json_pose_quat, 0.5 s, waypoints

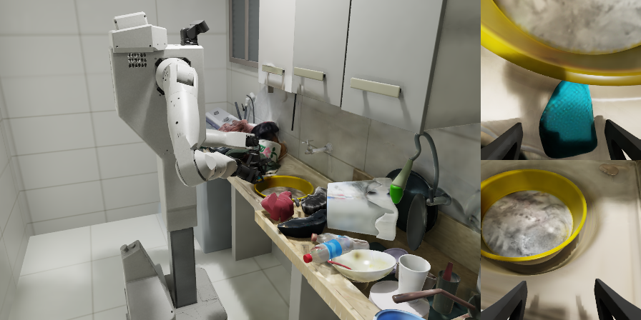R 364 -189 102, 82 18 -54, 24 -97 4, 58. L 539 164 -39, 16 -25 -96, -92 -40 -5, 70. Base. Head 0 57. Camera -321 -1677 799, 35 87 -34, 93 -37 0
{"right": {"position": [0.364, -0.189, 0.102], "rotation": [0.039, -0.870, -0.114, -0.479], "gripper": 0.058}, "left": {"position": [0.539, 0.164, -0.039], "rotation": [0.061, 0.826, -0.544, 0.135], "gripper": 0.070}, "base": [0.000, 0.000, 0.000], "head": [0.000, 1.003]}

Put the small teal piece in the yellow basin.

{"right": {"rotation": [0.039, -0.870, -0.115, -0.478]}, "left": {"position": [0.541, 0.164, -0.039], "rotation": [0.059, 0.827, -0.541, 0.138], "gripper": 0.000}}
